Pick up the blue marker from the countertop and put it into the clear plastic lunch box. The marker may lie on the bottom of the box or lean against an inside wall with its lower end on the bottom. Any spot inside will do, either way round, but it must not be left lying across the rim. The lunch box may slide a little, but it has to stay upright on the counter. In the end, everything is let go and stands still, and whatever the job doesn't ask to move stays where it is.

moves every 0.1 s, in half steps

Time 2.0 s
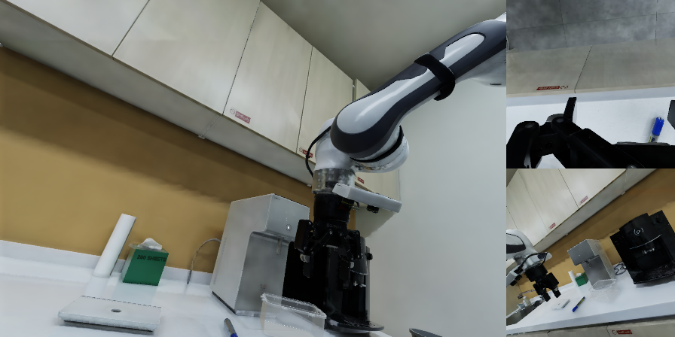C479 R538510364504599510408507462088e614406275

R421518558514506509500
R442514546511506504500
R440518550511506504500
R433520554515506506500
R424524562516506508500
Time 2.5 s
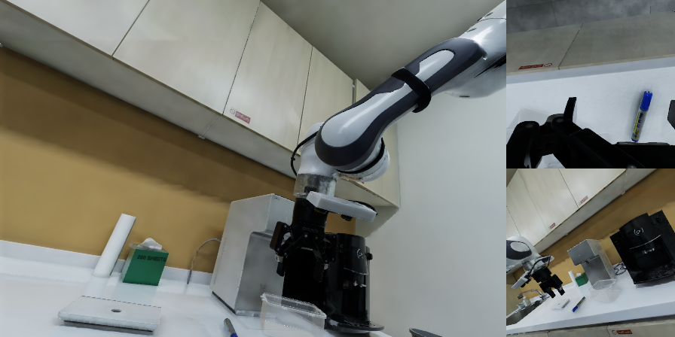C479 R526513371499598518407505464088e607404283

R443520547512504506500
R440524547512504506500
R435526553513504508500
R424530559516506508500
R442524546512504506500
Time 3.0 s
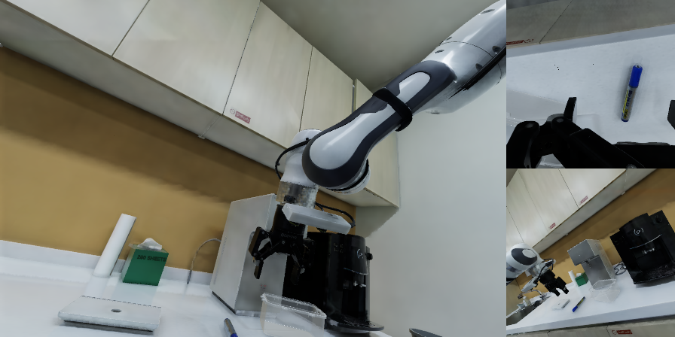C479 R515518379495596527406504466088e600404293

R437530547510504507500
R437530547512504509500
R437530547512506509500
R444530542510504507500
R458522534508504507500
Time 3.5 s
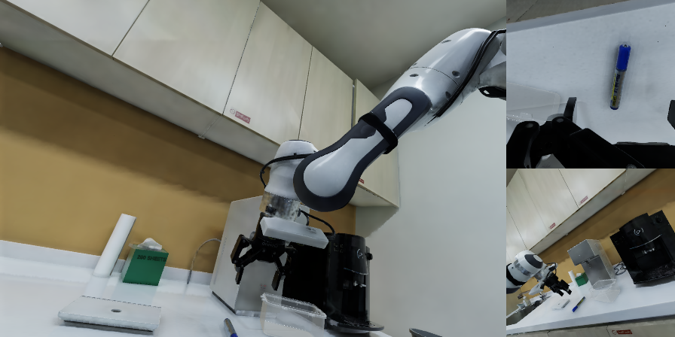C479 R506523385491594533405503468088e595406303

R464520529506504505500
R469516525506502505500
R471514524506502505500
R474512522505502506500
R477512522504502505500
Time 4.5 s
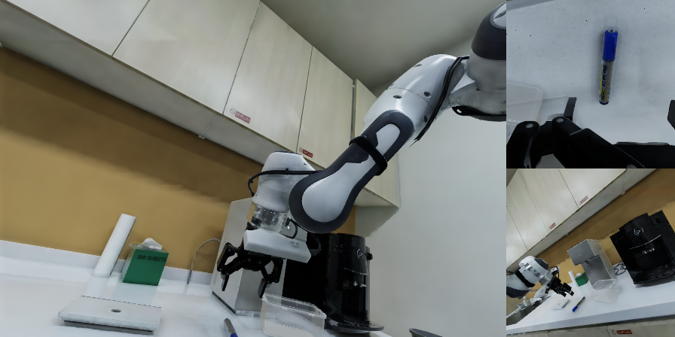C479 R499529389489592538405501470088e590409312

R492500513
R494498512
R494498512
R496498511
R497500510
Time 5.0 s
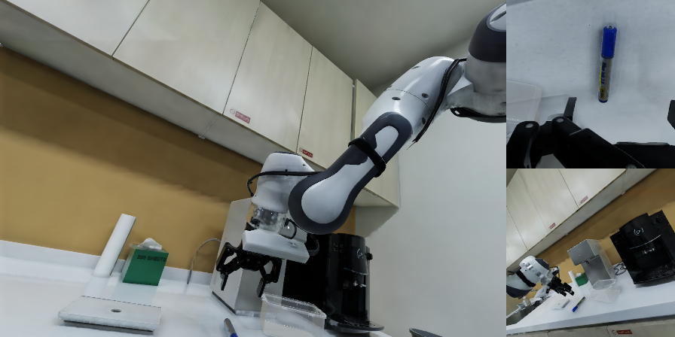C479 R498529390488592538405500470088e590409313

R498500507
hold
hold
hold
hold
hold
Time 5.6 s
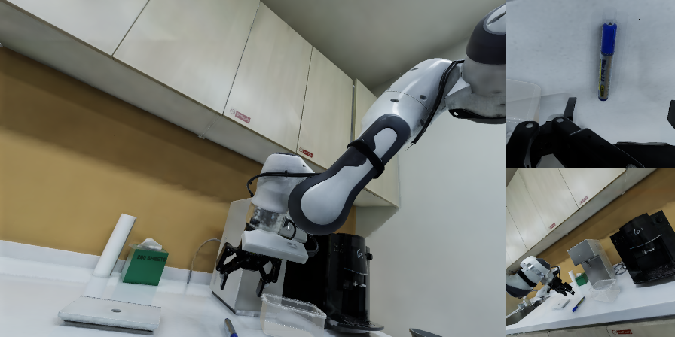C479 R498529391488591539404500470088e590409314

R504528502500500500468
R509556506500500500468
R508554504500500500471
R506564508497500500482
R502562509498500501492
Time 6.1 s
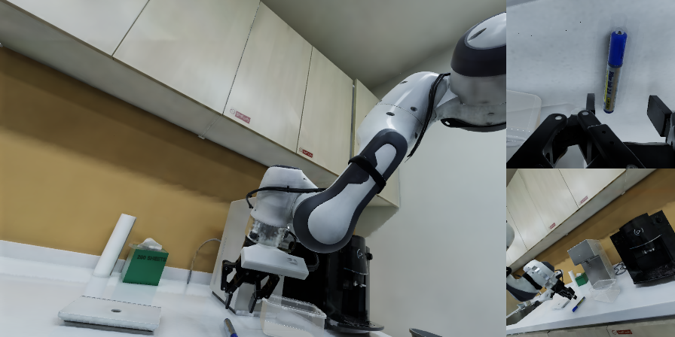C479 R499537392488591539405501470055e588411319

R497556512
R495550514
R492540513
R491532512
R490524510
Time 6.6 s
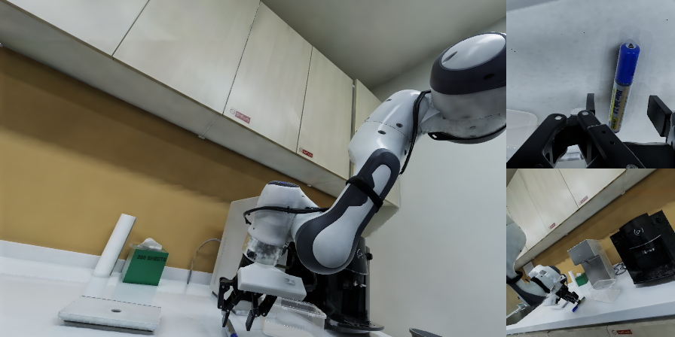C479 R500546394488591539405500470056e585415325

R490520510
R492516509
R493516510
R494516509
R495512506
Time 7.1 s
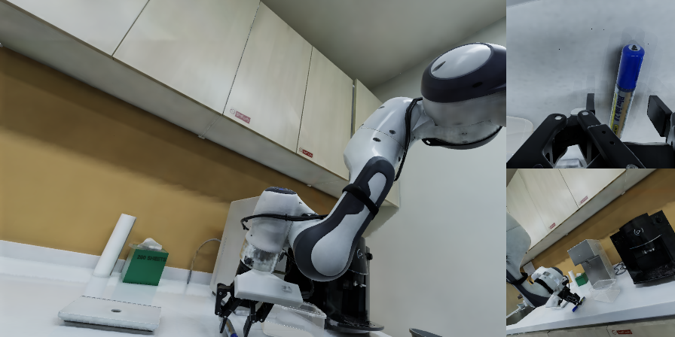C479 R499549396488591539404500470056e583417328

R495508504
R494504502
R496500501
R496498501
hold
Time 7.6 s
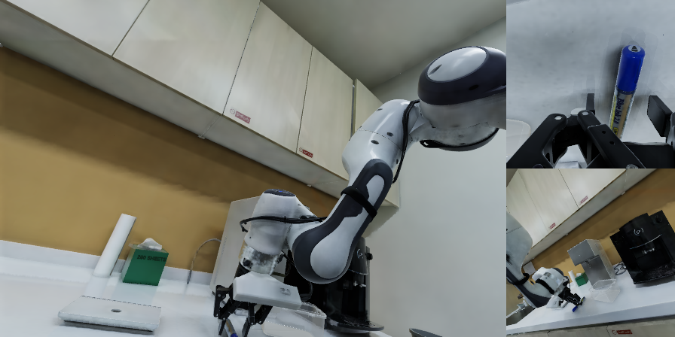C479 R498550396488591539405500470056e583417329

hold
hold
hold
hold
R500500500500500500460
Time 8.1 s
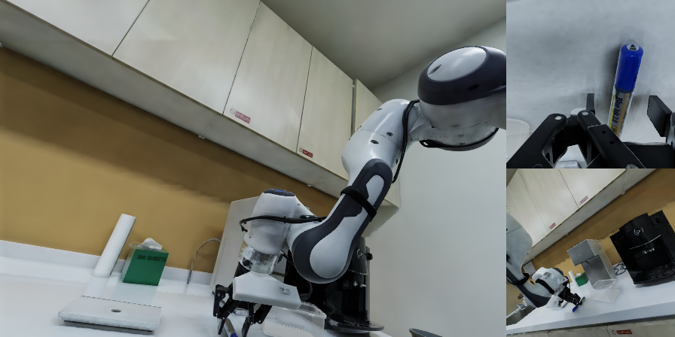C479 R498550396488591539405500470056e583417329

R500500500500500500460
R500500500500500500460
R500500500500500500460
R500500500500500500469
R500500500500500500479
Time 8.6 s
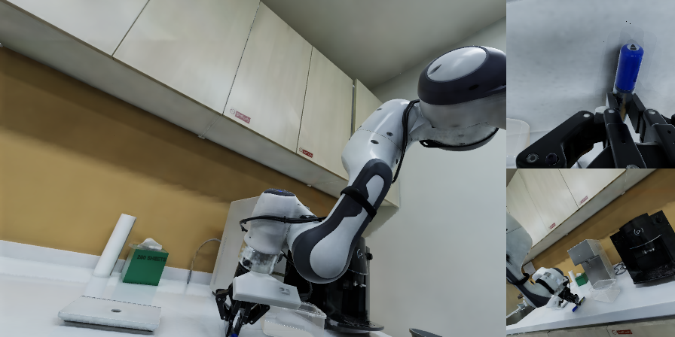C479 R498550396488591539405500470018e583417329

R500500500500500500483
R500500500500500500483
R500500500500500500483
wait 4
R506476491498498501490
R508452481
R534416485496482505490
R556392488495470506490
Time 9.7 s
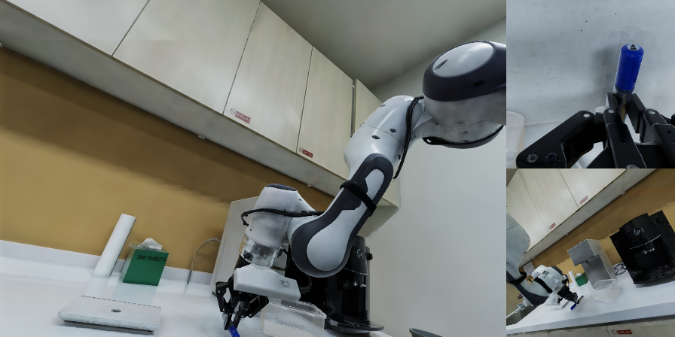C479 R496546396485591538405497469017e584416327

R567404493498472504490
R580418500500472503490
R579438499501474502490
R574446502500474503490
R575450507500474503490
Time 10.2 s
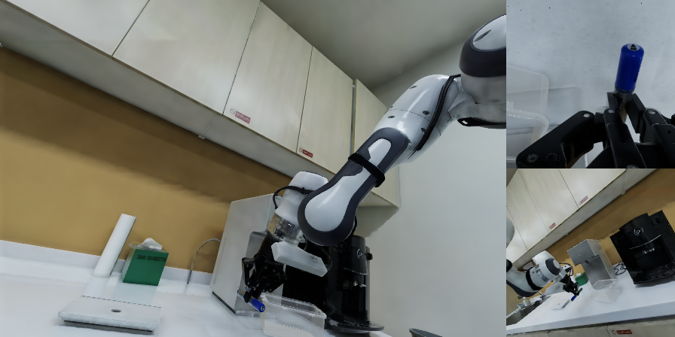C479 R506531399473591531412490453017e593409317

R563462501501478502490
R563468508503476500490
R552478503503480500490
R562478516501476502490
R571474525500472503490
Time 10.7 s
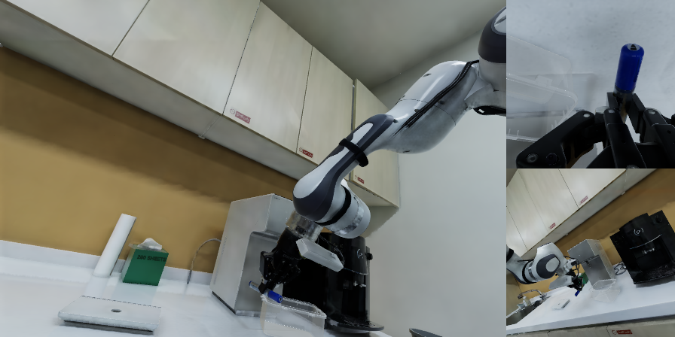C479 R514526404466590528419487443017e596407311

R563478518498476501490
R563476528497472502490
R561476532495470506490
R564476542493466508490
R551480535493472508490
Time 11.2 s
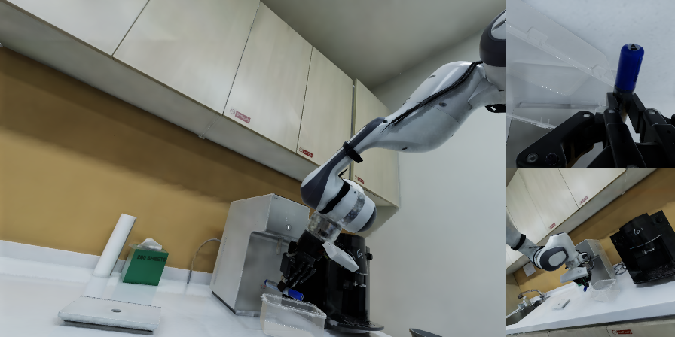C479 R528523413460589522429485432017e598407311

R547482537494470509490
R540488537494468512490
R537492540494468512490
R533496541494472512490
R517498527494478512490
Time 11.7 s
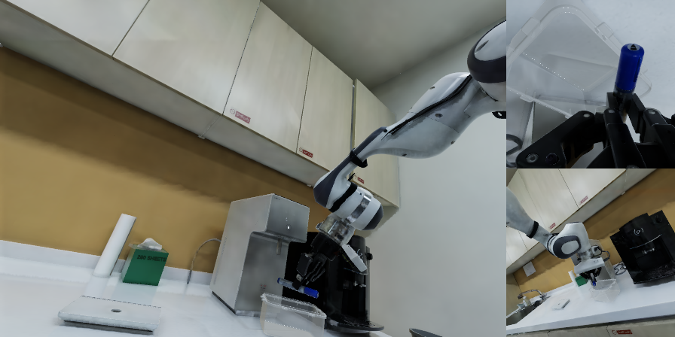C479 R538521421456589514440482422017e601407315

R508498521494480512490
R504496515496482511490
R502494513496484511490
R504494512497484510490
R503494510497486510490
